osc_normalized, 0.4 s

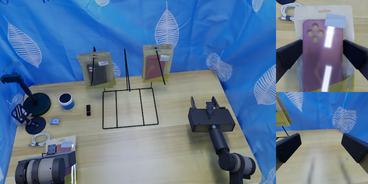R 575 -287 104, 97 0 -26, 0 -100 0, 85. L 345 305 65, 43 8 -90, 16 -99 -1, 76. Camera 78 4 867, 58 -1 -81, -1 -100 0

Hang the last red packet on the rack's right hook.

[0.000, 0.000, 0.000, 0.000, 0.000, 0.000, -1.00, 0.458, -0.324, 0.253, 0.118, -0.469, 0.005, -0.51]
